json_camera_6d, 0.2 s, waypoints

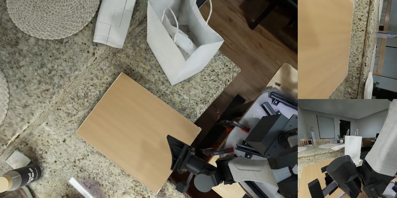R 87 146 909, -83 -39 41, -32 -26 -91, 70. Camera 1066, 0 -13 -99
{"arm": {"position": [0.087, 0.146, 0.909], "rotation": [-0.463, 0.882, -0.091, -0.323, -0.263, -0.909], "gripper": 0.070}}

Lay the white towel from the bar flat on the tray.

{"arm": {"position": [0.070, 0.119, 0.906], "rotation": [-0.463, 0.883, -0.080, -0.324, -0.252, -0.912], "gripper": 0.070}}
